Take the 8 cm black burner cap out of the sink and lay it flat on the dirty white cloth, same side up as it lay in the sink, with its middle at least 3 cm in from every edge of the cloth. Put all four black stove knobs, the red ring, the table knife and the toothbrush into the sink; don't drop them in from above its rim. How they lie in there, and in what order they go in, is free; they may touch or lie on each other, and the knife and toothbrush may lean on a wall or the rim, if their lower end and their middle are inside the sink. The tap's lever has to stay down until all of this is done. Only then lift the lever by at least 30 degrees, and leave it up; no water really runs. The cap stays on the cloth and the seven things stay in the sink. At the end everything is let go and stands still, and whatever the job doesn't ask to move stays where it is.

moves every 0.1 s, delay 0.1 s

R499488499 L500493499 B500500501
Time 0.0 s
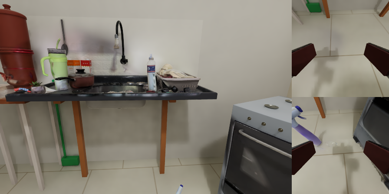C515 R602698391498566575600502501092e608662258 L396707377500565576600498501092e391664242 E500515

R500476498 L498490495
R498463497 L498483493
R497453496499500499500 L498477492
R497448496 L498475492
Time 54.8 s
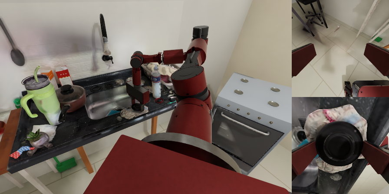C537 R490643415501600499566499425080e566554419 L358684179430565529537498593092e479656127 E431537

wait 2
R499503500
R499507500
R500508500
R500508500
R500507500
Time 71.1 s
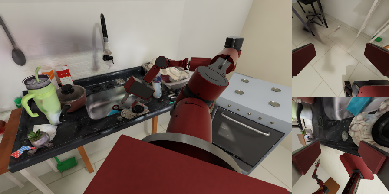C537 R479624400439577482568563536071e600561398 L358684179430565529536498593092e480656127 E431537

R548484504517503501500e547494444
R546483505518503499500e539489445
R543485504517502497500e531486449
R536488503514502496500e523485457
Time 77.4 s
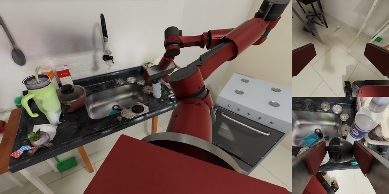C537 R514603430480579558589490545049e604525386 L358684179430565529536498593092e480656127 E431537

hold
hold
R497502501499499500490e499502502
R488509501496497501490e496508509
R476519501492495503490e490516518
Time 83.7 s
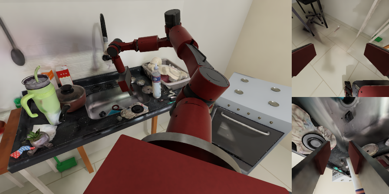C537 R481630436529595509500490600033e534539422 L358684179430565529536498593092e480656127 E431537

hold
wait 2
R541517497501490483500e494504501
R616532494501472450500e482512502
R623519496500470446500e479514502
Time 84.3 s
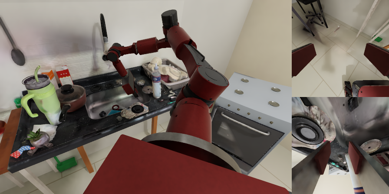C537 R497635435549586515485491598033e532540422 L358684179430565529536498593092e480656127 E431537

R555503500500486475500e490506501
R509500501500498495500
hold
hold
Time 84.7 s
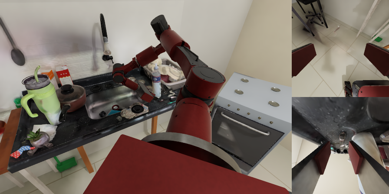C537 R520638435572564527464501593033e528543422 L358684179430565529536498593092e480656127 E431537

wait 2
R503503501
R505505503
R504504503
R504504503
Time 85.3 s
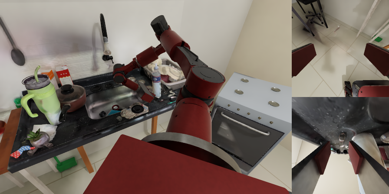C537 R520639435572565527464501593033e528543423 L358684179430565529536498593092e480656127 E431537

R504504503501499501500
R504504502
R503503502
R502503502
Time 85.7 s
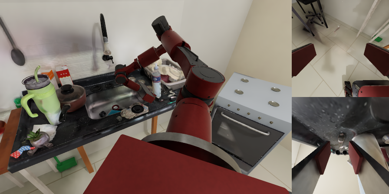C537 R522641436571565528464500593033e529543423 L358684179430565529536498593092e480656127 E431537

R502503502
R503502502
R503502501
R502503501
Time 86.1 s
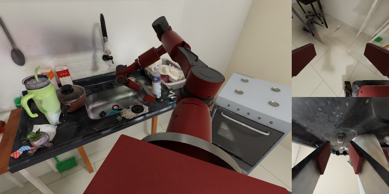C537 R523642437571565528464500593033e530544423 L358684179430565529536498593092e480656127 E431537

R502502501
R502502501
R502502501
R502502501
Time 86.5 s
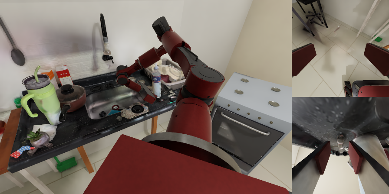C537 R524643437571565528464499593033e530544423 L358684179430565529536498593092e480656127 E431537

R502502501
R503501501
R502501501
R502502501
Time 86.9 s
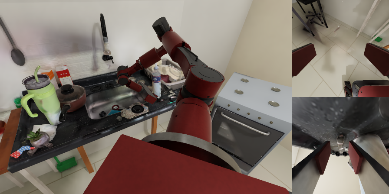C537 R524643438571565528464499593033e531544423 L358684179430565529536498593092e480656127 E431537

R502502501
R502502500
hold
R501501501
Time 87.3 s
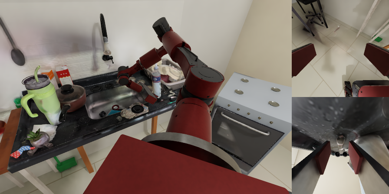C537 R525644438571565528464500593033e531545423 L358684179430565529536498593092e480656127 E431537

R502501501
hold
hold
hold
